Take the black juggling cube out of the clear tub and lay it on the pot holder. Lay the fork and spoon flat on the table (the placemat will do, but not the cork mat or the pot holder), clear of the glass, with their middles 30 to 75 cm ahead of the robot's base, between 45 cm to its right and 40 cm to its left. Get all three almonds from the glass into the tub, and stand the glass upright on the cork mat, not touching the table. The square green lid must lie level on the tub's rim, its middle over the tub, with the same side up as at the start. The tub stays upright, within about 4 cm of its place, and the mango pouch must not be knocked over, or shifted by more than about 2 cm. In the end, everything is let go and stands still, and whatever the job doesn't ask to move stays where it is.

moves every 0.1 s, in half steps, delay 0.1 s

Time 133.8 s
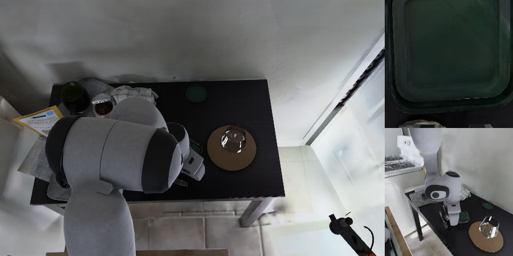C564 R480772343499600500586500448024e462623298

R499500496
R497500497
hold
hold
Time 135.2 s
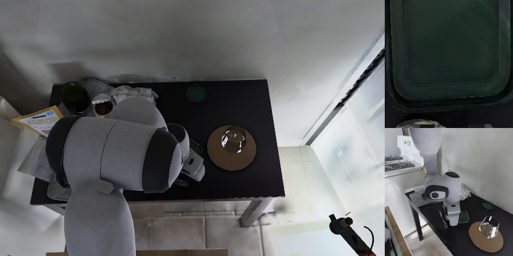C564 R480772342499600500586501448024e462623298

R509500532
R507502530
R506504529
R504506530
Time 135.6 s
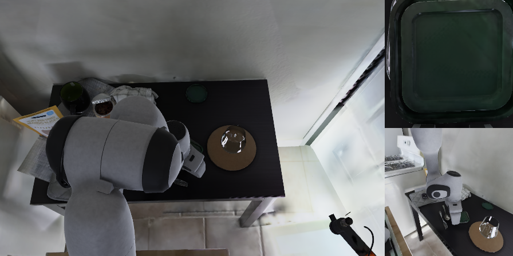C564 R481771346499600502586501448024e462623298

R504506523
R504506517
R503506513
R503506510
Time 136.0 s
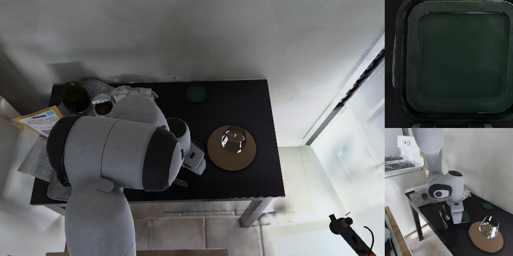C564 R481772348499600502586502448024e462623299

R497500500
R492496491
R488458486
R489420483
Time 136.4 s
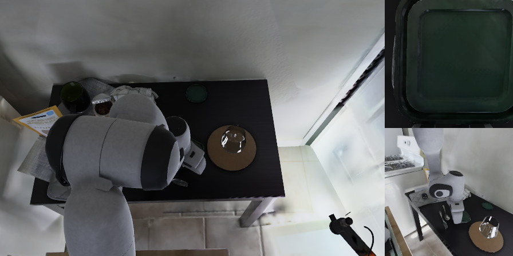C564 R481772348499600500586501449024e461623298

R489380481
R486350477
R484336474
R483336467
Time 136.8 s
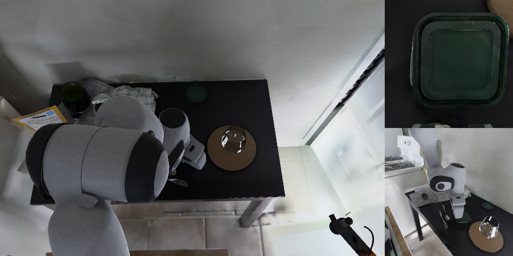C564 R481760349500600499586500449024e457616290

R485380466
R489428468
R493468470
R495494475
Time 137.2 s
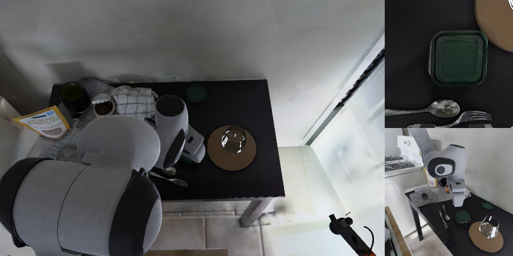C564 R479742348498600501586502448024e456608272

R498502478
R499500483
R498498488
R499494493
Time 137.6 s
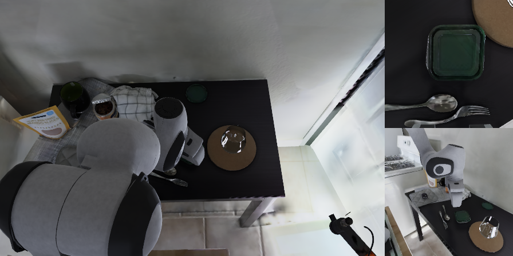C564 R479743345499600499586501448024e457607271

R499492496
R499492498
R499492498
R499494498
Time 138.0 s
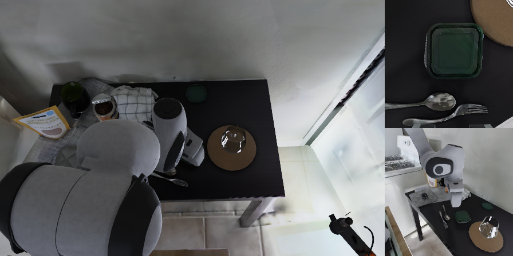C564 R479743345499600499586500448024e457607270

hold
hold
hold
hold
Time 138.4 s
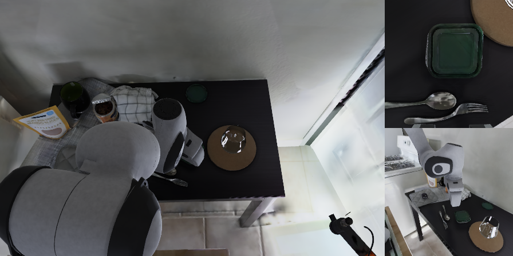C564 R479742345499600500586501448024e457607269

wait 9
R501502502500500500540
R501502502500500500540
R501502502500500500540
R501502502500500500519
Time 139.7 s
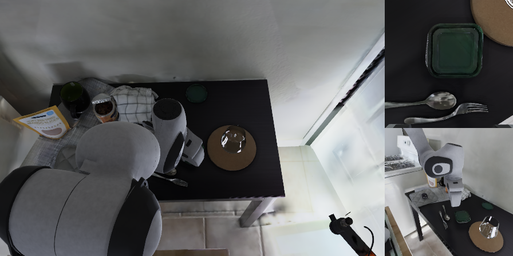C564 R479742344499600500586501448064e457607269

R501502502500500500508
hold
hold
hold
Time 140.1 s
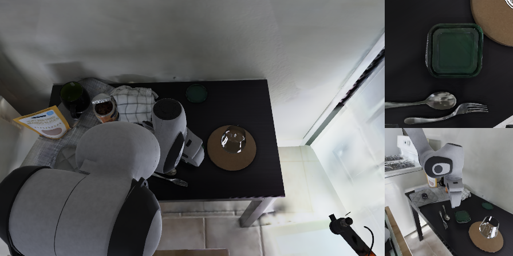C564 R479742344499600500586501448076e457607269

hold
hold
hold
hold
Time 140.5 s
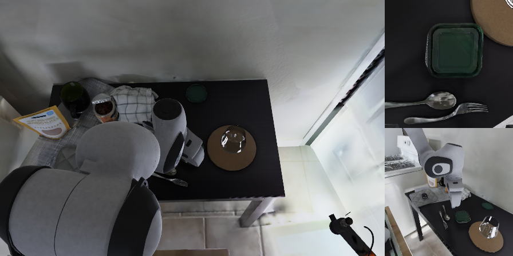C564 R479742344499600500586501448076e457607269

hold
hold
hold
hold
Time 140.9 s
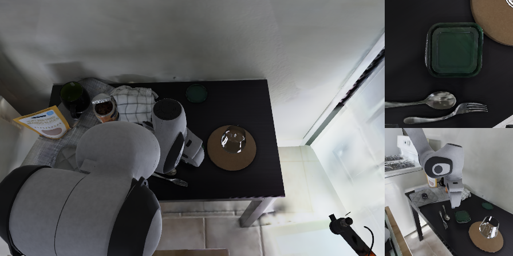C564 R479742344499600500586501448076e457607269

hold
hold
hold
hold
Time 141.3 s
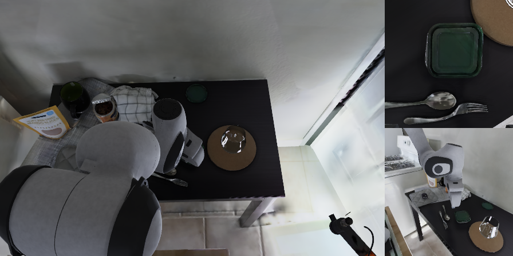C564 R479742344499600500586501448076e457607269

done
